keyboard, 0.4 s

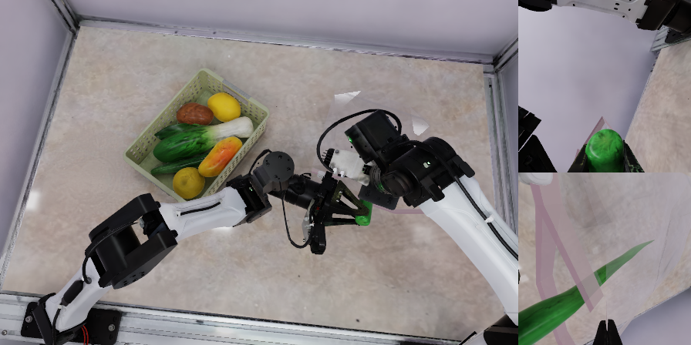R 237 723 237, 14 94 31, 32 -34 88, 1. L 201 743 165, 92 -3 -39, -11 94 -33, 25. Camera 920, 1 95 32, 100 -1 0

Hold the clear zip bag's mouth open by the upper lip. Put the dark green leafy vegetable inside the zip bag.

R> x1 L> f2 w3 z37
